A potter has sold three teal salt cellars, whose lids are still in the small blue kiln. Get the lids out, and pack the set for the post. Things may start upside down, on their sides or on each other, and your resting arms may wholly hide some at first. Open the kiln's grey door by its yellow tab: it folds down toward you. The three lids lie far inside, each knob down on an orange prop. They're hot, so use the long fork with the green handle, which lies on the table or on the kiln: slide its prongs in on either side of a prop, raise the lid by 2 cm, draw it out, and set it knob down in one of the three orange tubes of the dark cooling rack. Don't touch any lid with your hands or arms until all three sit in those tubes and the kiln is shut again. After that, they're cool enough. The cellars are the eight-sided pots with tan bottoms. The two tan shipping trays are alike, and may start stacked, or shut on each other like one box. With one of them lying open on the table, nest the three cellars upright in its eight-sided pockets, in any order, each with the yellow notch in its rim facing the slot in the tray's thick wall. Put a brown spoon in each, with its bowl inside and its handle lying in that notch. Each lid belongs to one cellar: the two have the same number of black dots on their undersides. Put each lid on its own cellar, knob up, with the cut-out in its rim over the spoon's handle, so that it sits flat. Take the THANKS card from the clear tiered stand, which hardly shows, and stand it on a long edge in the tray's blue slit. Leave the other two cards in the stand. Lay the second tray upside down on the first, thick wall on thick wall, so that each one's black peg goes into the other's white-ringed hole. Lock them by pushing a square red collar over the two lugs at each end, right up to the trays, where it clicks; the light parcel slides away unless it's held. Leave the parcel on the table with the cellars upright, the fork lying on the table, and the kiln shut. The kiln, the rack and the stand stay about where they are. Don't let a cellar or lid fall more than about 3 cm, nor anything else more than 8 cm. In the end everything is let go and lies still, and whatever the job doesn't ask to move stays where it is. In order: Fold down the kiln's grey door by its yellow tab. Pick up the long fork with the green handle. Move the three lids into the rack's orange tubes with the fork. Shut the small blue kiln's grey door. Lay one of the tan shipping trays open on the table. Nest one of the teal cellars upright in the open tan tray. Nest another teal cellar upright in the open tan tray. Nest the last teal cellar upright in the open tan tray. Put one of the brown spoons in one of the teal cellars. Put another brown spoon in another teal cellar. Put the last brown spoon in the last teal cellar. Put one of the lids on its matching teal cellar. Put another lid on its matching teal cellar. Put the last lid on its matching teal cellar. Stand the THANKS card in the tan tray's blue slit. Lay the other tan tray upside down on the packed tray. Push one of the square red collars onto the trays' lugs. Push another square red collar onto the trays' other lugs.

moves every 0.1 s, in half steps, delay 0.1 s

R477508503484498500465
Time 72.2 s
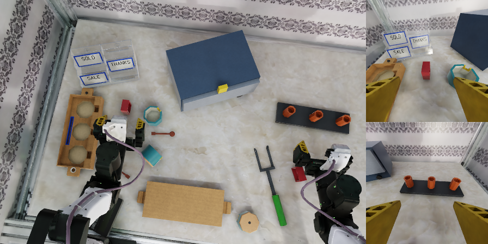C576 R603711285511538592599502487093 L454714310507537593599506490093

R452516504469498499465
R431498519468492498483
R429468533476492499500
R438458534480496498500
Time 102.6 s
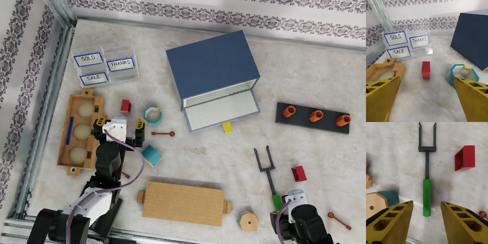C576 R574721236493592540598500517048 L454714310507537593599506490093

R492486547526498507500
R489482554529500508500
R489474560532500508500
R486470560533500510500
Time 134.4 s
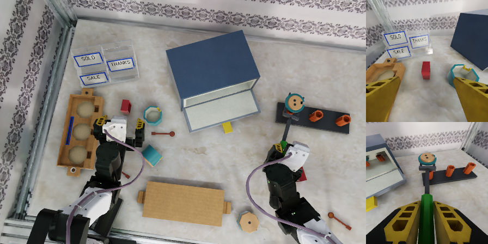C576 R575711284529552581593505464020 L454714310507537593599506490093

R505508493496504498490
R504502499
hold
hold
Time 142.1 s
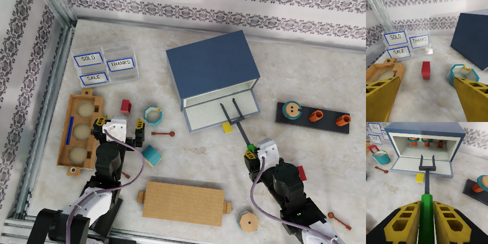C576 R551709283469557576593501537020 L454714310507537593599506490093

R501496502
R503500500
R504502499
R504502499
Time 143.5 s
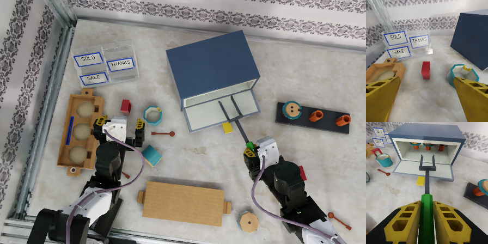C576 R550709285468557576592501538020 L454714310507537593599506490093

R485504545
R485506545
R487514538
R489520534
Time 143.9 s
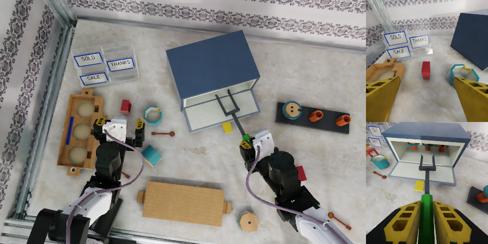C576 R548711291468557576592501538020 L454714310507537593599506490093

R491524530500502500490
R491524530
R489524531500502500490
R491524530498502501490
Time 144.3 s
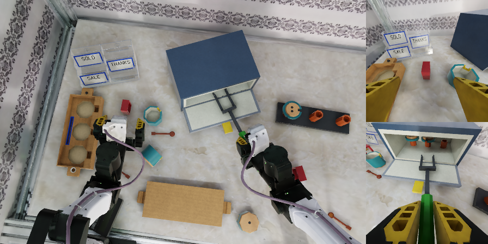C576 R547716294469559575592501538020 L454714310507537593599506490093

R489522534
R489526531496502498490
R489528531494502499490
R491528530493502498490
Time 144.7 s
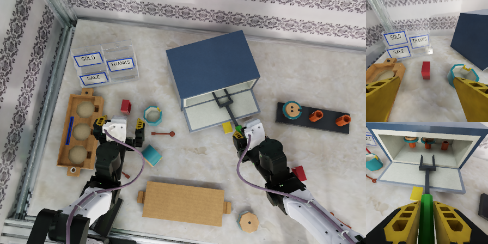C576 R544717299468557576592501538020 L454714310507537593599506490093

R491528530493502498490
R491528530493502498490
R492526529490502497490
R492524529490502497490
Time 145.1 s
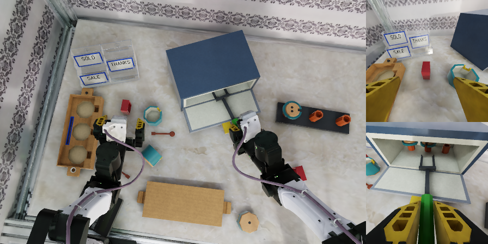C576 R542717305468556576592501538020 L454714310507537593599506490093

R492524529490502497490
R491526527490502497490
R491528527490502497490
R491528527490502497490
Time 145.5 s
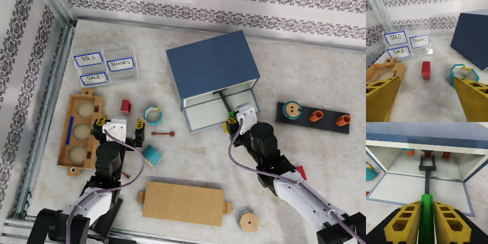C576 R540717311468556577592501538020 L454714310507537593599506490093

R491526527490502497490
R491526527492502496490
R493526526492502496490
R493528523492502496490
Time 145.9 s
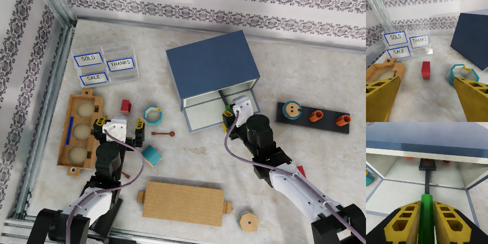C576 R538716316468555577592501538020 L454714310507537593599506490093

R497528512490502497490
R497528510490502497490
R497526510490502497490
R497526510490502497490
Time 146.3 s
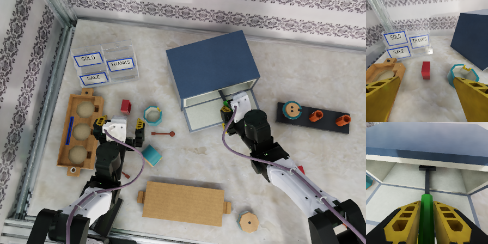C576 R537716319468555577592501538020 L454714310507537593599506490093

R497526510493502498490
R497526510493502498490
R497526512493502498490
R497524510493502498490
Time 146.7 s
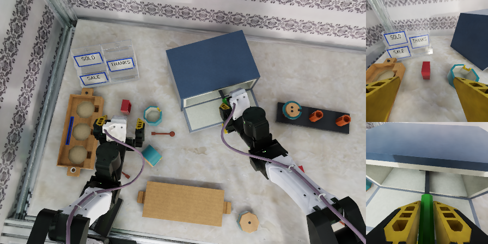C576 R536716321468554577592501538020 L454714310507537593599506490093

R501524504493502498490
R502526499490502497490
R502528499490502497490
R502528499490502497490
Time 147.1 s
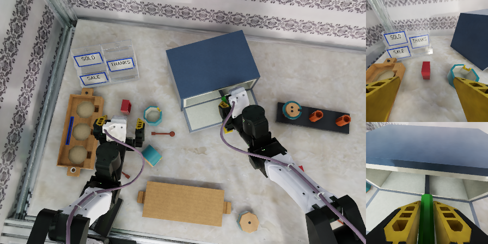C576 R536715322468554577592501538020 L454714310507537593599506490093

R502526499490502497490
R503524498493502498490
R503518498494502499490
R502512499
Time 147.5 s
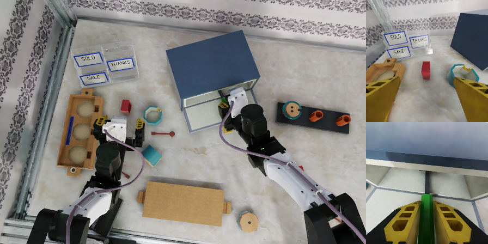C576 R535717322468556576592501538020 L454714310507537593599506490093

R502510499
R502510496
R502510496
R503510495
R502510496
R502510496
R502510496
R502510496
R502510496
R502504496
R503498498
R503494498500500500490
R503488498
